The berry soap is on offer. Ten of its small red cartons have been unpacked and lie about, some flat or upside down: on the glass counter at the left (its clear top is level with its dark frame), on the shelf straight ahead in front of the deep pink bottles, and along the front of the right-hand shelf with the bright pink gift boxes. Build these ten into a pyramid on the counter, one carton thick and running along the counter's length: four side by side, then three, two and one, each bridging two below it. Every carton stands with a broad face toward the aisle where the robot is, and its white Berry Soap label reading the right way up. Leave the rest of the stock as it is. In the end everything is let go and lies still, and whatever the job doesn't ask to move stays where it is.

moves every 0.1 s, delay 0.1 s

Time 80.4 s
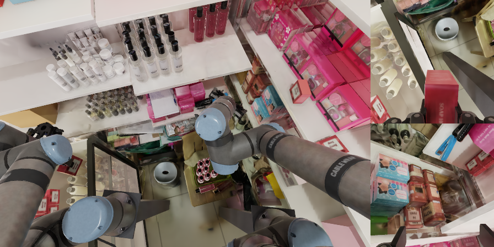C565 R549649345541565564427483566088 L375670278504600492599495488032

R619464513487557499500 L414516413502479502490
R619464512487557499500 L414516413502479503490
R610470509489551499500 L415516413503479503490
R601476507490546499500 L416516413504480504490
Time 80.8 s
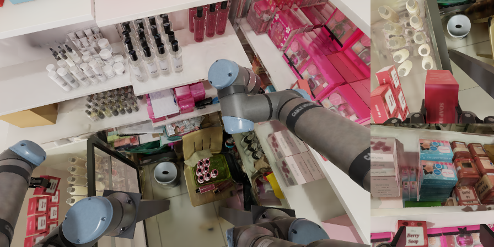C565 R577641350565570530466492594088 L354674258504600494600496505032

R582489503493534499500 L426518422504482504490
R565500501495524499500 L435520431504485504490
R543504500497515499500 L452524449503489503490
R527505500498508499500 L466527464502492503490
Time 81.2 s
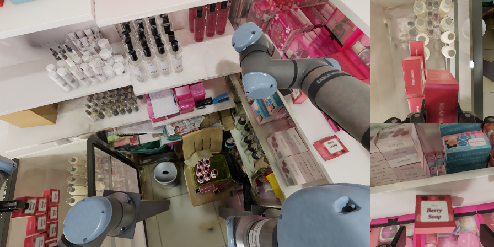C565 R598637351570571504496498600088 L336678239502600498598499520032

R515503500499504500500 L479521478502495502490
R508502500 L488515488501497501490
R504501500 L493508494
R502501500 L496504497
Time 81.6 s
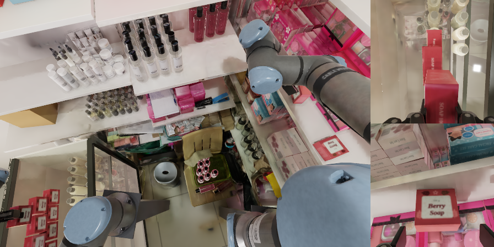C565 R603638351571571499501499600088 L330684232500600499597500525032

L497502499
L498500500
hold
hold
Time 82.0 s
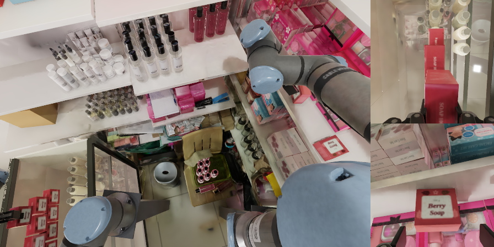C565 R604638351571571499502500600088 L329685231500600499597500526032

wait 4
R508509498 L501503500
R517518497500499500500 L501506501
R526528496 L501508501
R533534496499498500500 L501510501
R532533497 L502510501
